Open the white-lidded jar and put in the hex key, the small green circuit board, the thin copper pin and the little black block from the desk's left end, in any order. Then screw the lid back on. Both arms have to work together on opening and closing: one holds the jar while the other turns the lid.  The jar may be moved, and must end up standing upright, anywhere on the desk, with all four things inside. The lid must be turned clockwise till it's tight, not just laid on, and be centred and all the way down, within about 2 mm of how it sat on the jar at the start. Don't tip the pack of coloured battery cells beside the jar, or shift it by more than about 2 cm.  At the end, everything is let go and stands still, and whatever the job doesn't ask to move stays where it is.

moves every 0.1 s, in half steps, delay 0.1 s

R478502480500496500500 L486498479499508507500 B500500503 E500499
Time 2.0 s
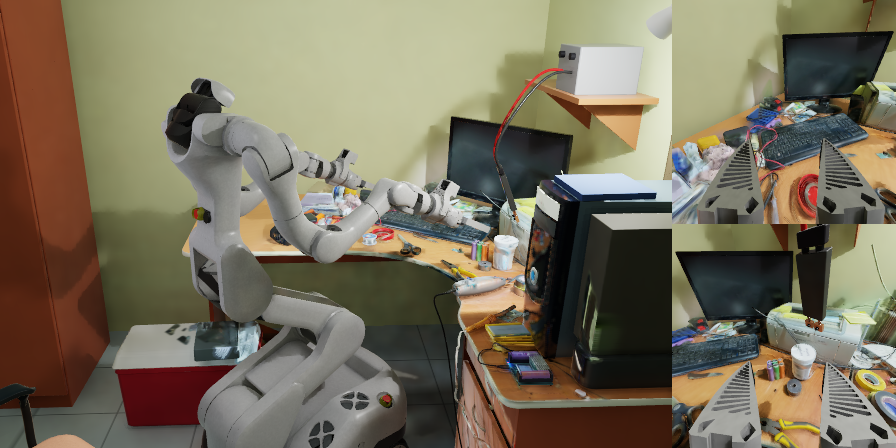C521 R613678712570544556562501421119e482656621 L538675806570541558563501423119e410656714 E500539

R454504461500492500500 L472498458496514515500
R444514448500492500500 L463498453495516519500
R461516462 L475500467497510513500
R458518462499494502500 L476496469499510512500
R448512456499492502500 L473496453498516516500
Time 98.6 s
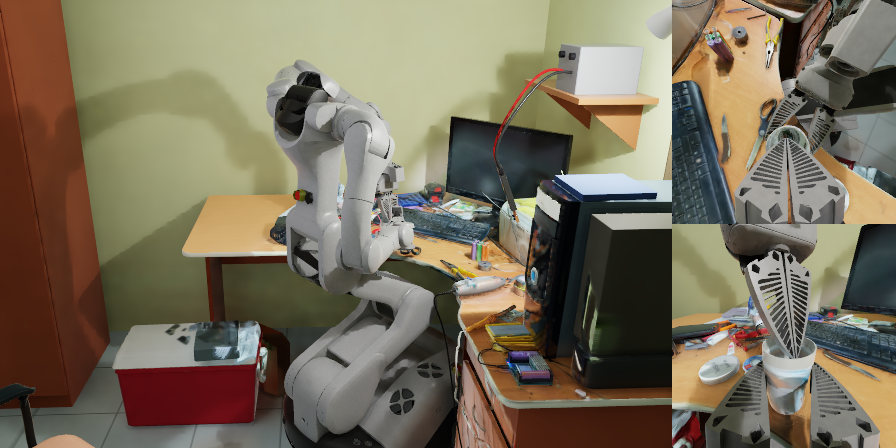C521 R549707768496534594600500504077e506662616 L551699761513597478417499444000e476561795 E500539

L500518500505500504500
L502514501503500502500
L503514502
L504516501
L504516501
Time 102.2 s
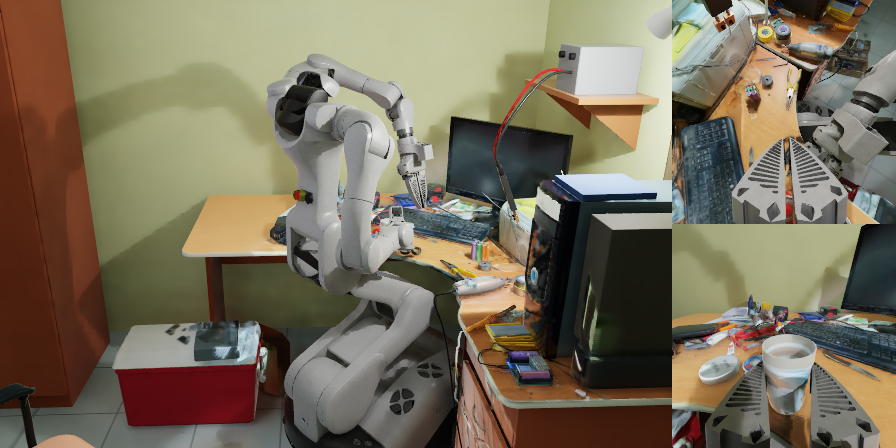C521 R549707768496534594600500504077e506662616 L579676747524593473422501437007e488555789 E500539

L548500449492494497500e535528495
L522508466494498501500
L526510464496498499500
L541506451492496497500
L545510444492496497500
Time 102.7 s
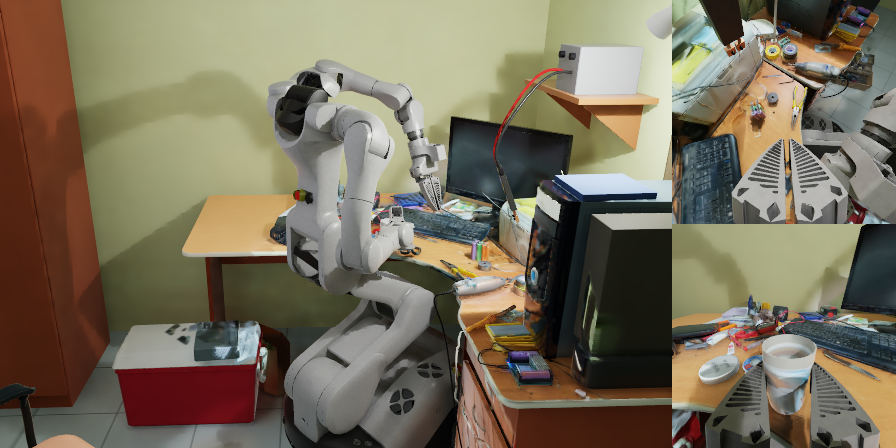C521 R549707768496534594600500504077e506662616 L590675737529591469425501434007e495560787 E500539

L541522445492494497500
L536532442491494495500
L533536439491496495500e531552494
L531540438491496495500
L525550443492496497500
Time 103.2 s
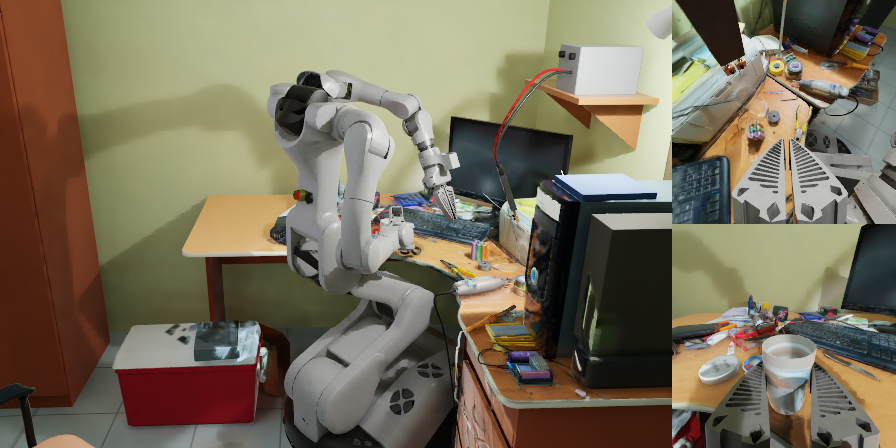C521 R549707768496534594600500504077e506662616 L601682725535587466429502430007e503569785 E500539

L526548441491496495500
L516528457494498498500
L516528457493498499500
L527534450492496497500
L529544441491496495500e522562485
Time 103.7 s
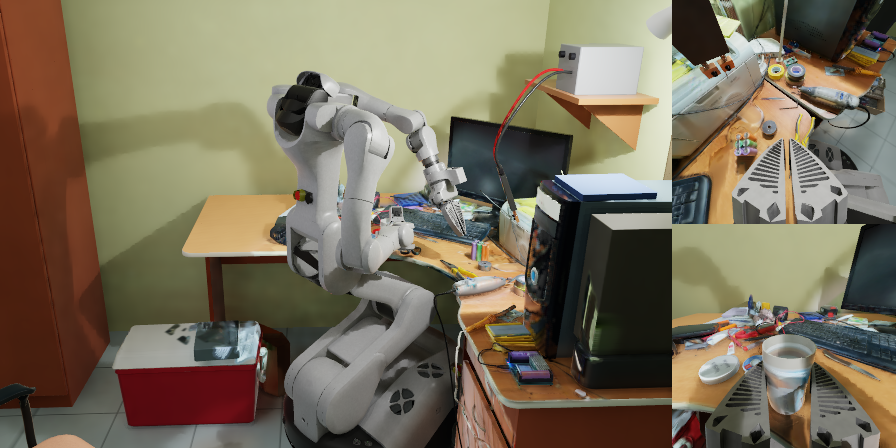C521 R549707768496534594600500504077e506662616 L608691715540584464431502427007e509579782 E500539

L516528457492498497500e513546490
L512534459494498498500
L527538453494496495500
L530546442491496495500
L517532460494498498500
